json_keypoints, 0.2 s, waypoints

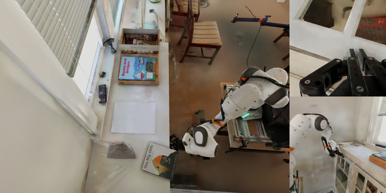R 636 347 -125, 76 -19 -62, -2 95 -31, 12. Camera 763 595 1024, 4 -46 -89, -100 -9 1
{"arm": {"points": [544.7, 370.1, -50.3, 635.9, 332.1, -120.1, 635.4, 362.3, -130.0]}}

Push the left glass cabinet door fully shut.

{"arm": {"points": [515.1, 375.2, -43.6, 606.7, 317.7, -107.0, 605.6, 386.7, -129.5]}}
